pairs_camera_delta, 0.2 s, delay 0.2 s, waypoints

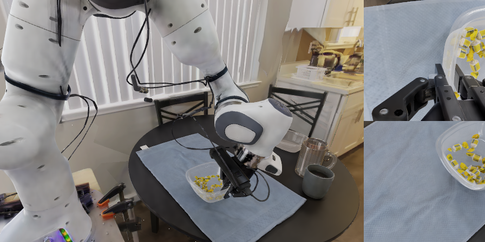R 145 237 676, -27 79 55, -43 -61 67, 17. Camera 582, 1 -92 -40

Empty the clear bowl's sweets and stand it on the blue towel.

position x=-1 y=+2 z=+1 rotation rx=-0.1 ry=+0.0 rz=-0.1 grip=-16
